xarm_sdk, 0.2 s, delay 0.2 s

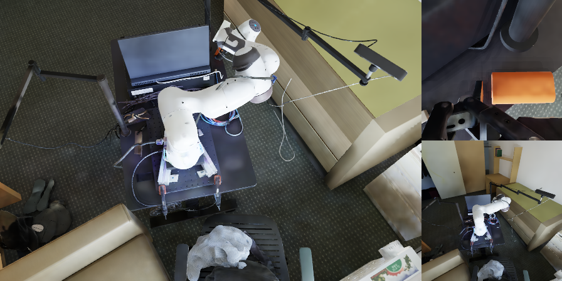R 288 603 -6, -40 35 -85, 59 80 5, 88. Camera 0 -645 1473, 8 44 -90, 98 -19 0
arm.set_servo_cartesian([287.9, 603.4, -6.4, 176.9, -32.0, 145.3])
arm.set_gripper_position(850)

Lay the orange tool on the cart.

arm.set_servo_cartesian([287.7, 603.4, -6.4, 177.0, -32.0, 145.3])
arm.set_gripper_position(464)
